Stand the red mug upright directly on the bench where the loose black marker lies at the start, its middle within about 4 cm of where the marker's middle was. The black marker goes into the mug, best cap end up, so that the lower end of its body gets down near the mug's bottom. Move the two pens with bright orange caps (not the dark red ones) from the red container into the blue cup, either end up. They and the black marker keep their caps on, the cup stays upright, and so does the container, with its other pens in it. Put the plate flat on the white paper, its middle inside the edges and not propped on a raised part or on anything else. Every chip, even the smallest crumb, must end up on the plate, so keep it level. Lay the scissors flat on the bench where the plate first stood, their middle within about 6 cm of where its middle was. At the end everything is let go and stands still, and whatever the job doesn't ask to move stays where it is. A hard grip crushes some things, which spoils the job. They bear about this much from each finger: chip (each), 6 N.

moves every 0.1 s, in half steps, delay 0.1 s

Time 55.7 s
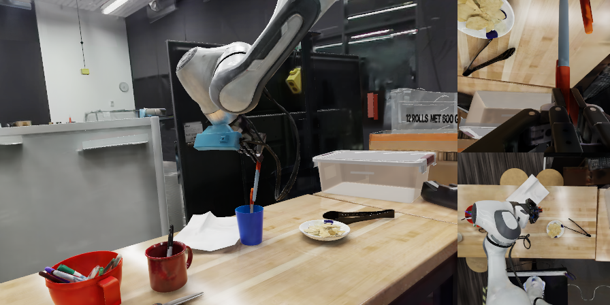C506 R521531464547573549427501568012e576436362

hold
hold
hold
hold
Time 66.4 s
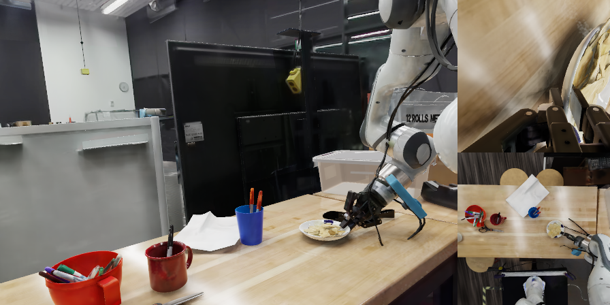C506 R578585461424565491436424493006e603450395

R502494499501500502494
R499496498
R499496498
R497496499
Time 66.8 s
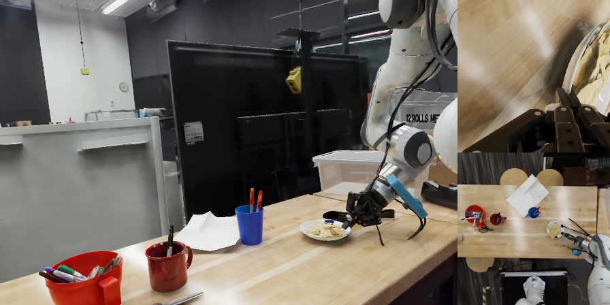C506 R579585461424565491436424492004e603450394

R498496501
R498496501
R498496501
R498496501
R498496501
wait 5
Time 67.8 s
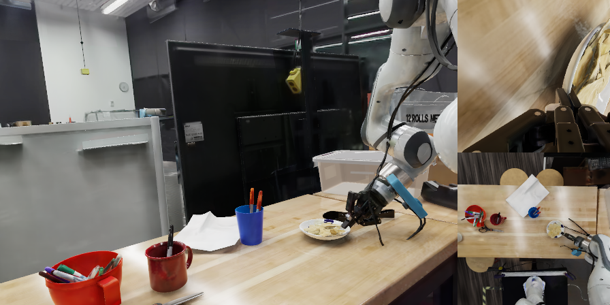C506 R578584461424564491436423492004e603449394

hold
R503488501
R503478503
R503458508
R500442511
R485440524497498497496
R472442535497496497496
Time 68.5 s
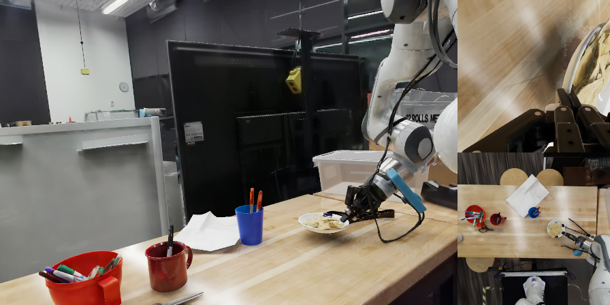C506 R577577463422563493438422491004e602448392

R449464554494494496496
R428484567494492494496
R415502578494492494496
R408514589494490494496
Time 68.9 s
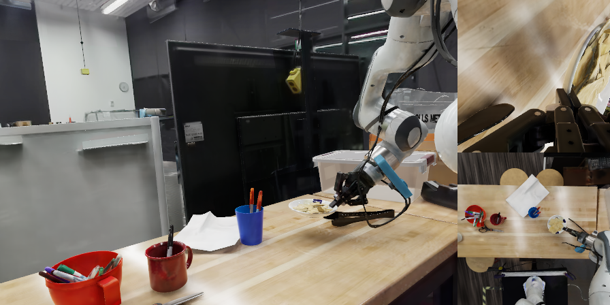C506 R569569471422562492438422490004e600447391

R408524596494492494496
R408530602494492494496
R408532602494494494496
R404532601496494495496
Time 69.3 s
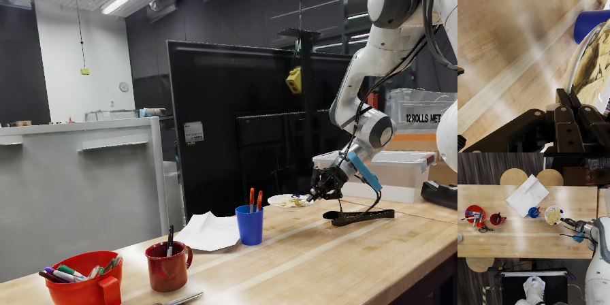C506 R555568483423563488438422488004e596452397

R399532594496494495496
R393532588496494495496
R387534576496494495496
R383536566495494493496
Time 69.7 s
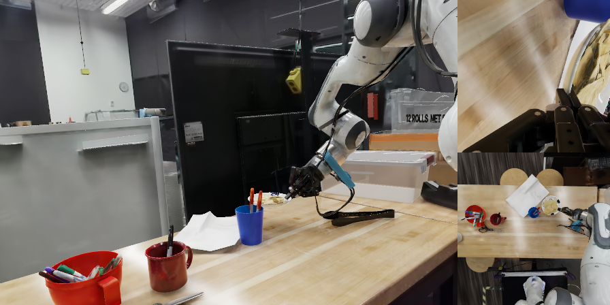C506 R540568493423562485439422486004e592459404

R388538550497496492496
R394540537497496492496
R407542526497498492496
R417542518497498492496
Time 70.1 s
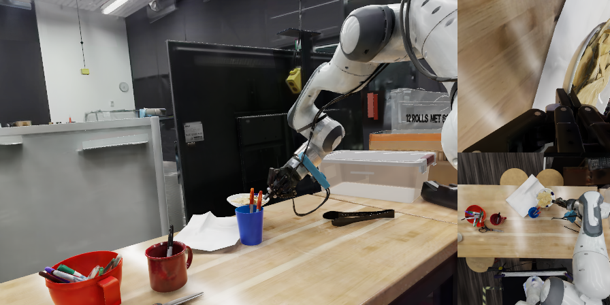C506 R523569497424562482440422485004e586465407

R429546510499500492496
R436548503500500494496
R444550496500502494496
R451548492498504494496
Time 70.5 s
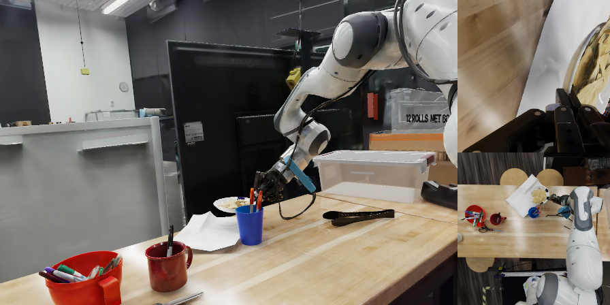C506 R514572496424563481440422483004e583468409

R462548494498504494496
R471548495498504494496
R481548500499506496496
R486548503499506496496
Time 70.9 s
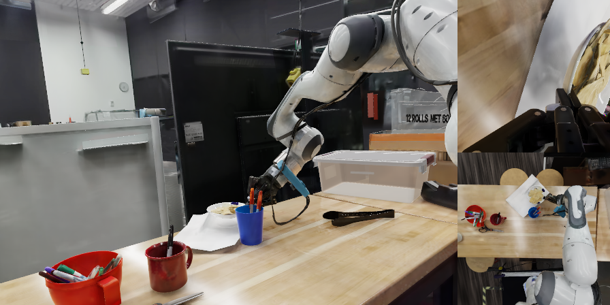C506 R510575494425563480439423483004e581469409

R489548504499506496496
R489550506
R489548506
R490548508
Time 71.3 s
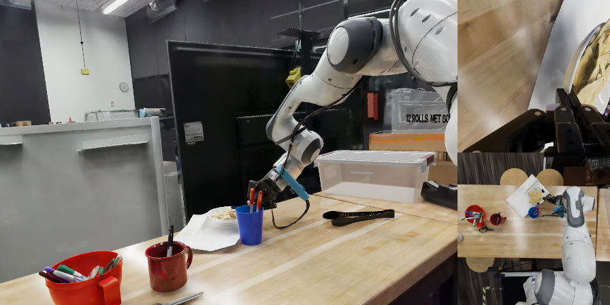C506 R510579494426564480438423484004e580470410

R488540508
R488534508
R487528511
R487526511
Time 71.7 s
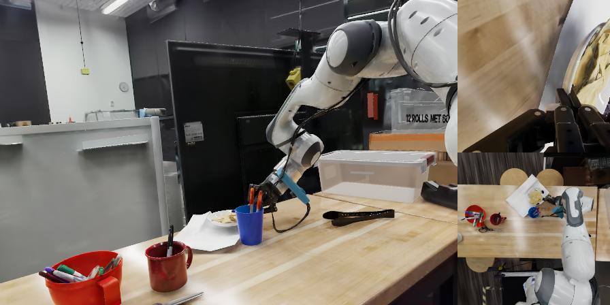C506 R510581493426564480438423485004e580471410

R487524511
R487524511
R489522510
R492516507
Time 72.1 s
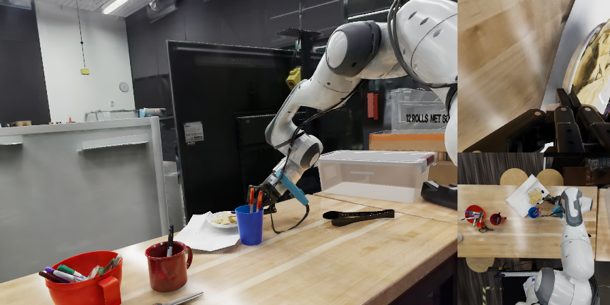C506 R509583494426564481437423485004e580472411

R496510506500500500514
R499502504500500500512
R503500501500500500511
R504502499
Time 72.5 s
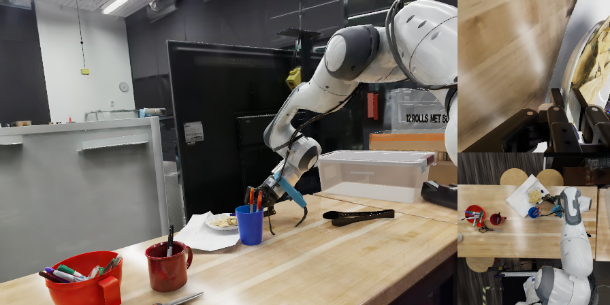C506 R508584495425564482438423485017e580473411

R503502497
R503502497
R503502497
R503502497
R503500497
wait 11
R515486501
R530472507
R546456509
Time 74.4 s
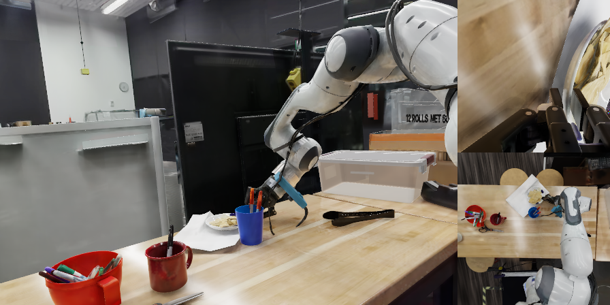C506 R509584495425564482438423485016e581473411

R558444509
R563426505
R563412504
R561384487504486494500
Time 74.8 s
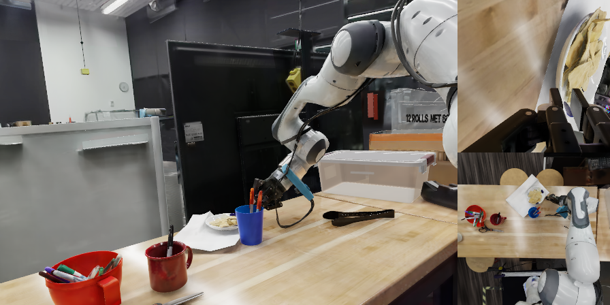C506 R516575499424563483439422485016e584469410

R558360473511476490500
R551342446520458485500
R546334425529446479500
R522354393534434477500
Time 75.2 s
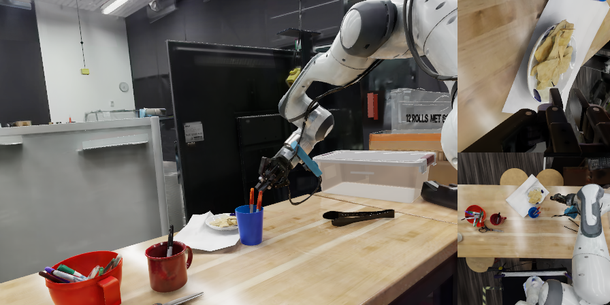C506 R523554495430568476440427468016e587459403

R501380370539428478500
R472424347541424477506
R451458335543424477506
R438486327543426477508
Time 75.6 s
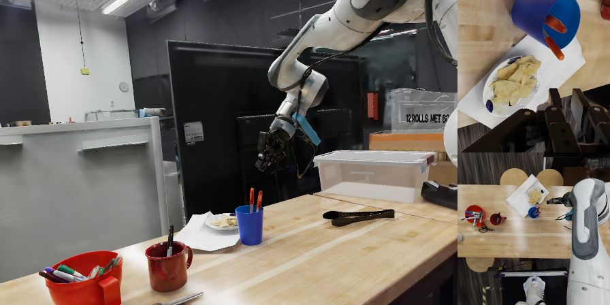C506 R520538476448579467451442435022e585447389

R432502329543428479500
R431508333544430480506
R433508337545430482500
R435504343545432484506
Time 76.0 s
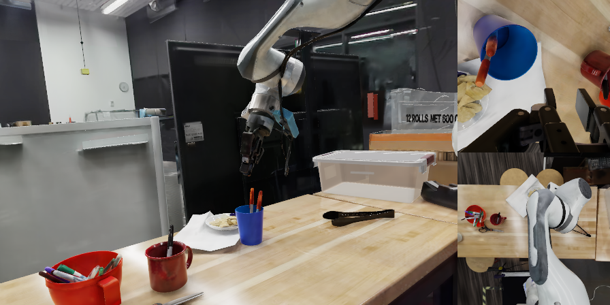C506 R506539451469589468475460412029e582439374

R436500347545432484500
R435498349545432484508
R433498352545432484500
R428504356544430487507
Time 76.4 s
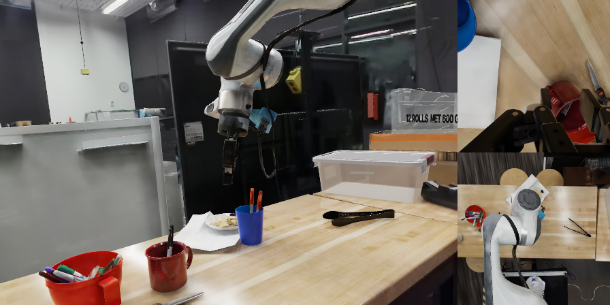C506 R494540426487597478506479402037e581434361

R424510361544430487500
R418528370538442489505
R411542379533452491500
R405566391522472497500
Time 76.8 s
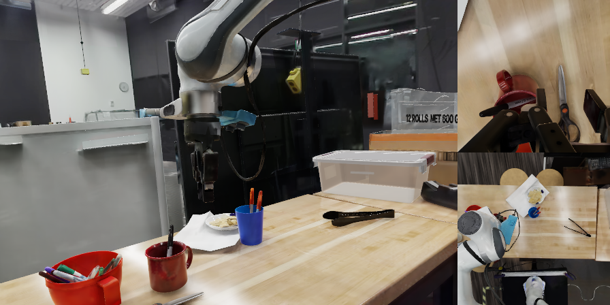C506 R483544402500600494537495407043e579433354

R399584404513486500500
R399596423505496502500
R399602436
R407588452
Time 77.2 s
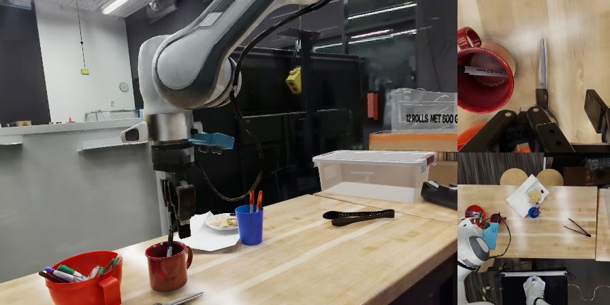C506 R472557386502600500544499410043e572436356

R412574461
R424550476
R435534484
R450514496
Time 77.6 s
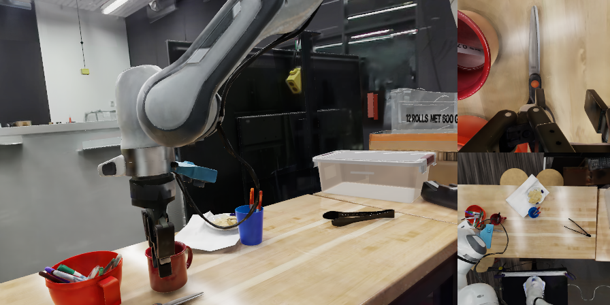C506 R465568380502600499544498410043e564440362

R461504505
R467496509
R472494510
R474494509
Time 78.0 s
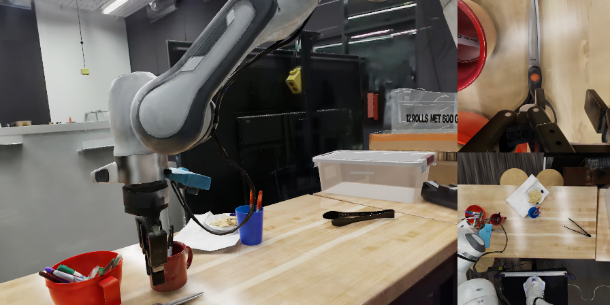C506 R463569379502600498543498410043e562442363

R474496509
R477498506
R483500506
R491502503
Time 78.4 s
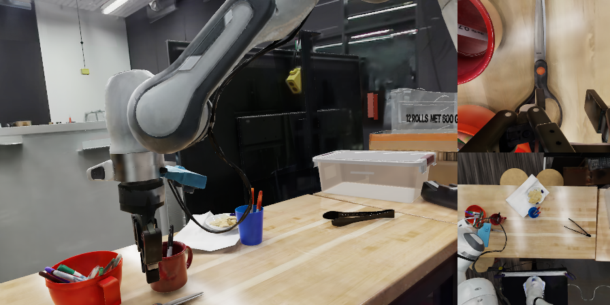C506 R460568380500600499543499410043e561442363

R497502503
hold
hold
hold
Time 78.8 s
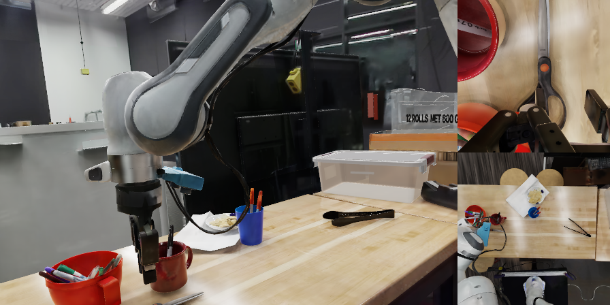C506 R459568380500600499543499409043e560443364

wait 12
R501506510506498492500
R500512519509496484500
R499530522510496480500
R492544520507496478500
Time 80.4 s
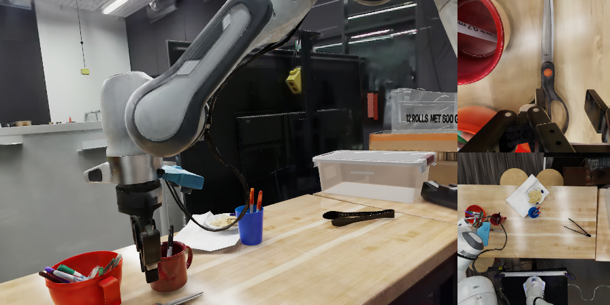C506 R460569382504600504544502410043e559444364

R490564514503498484500
R489578510500500487500
R491582505497502492500
R491582503498502494500
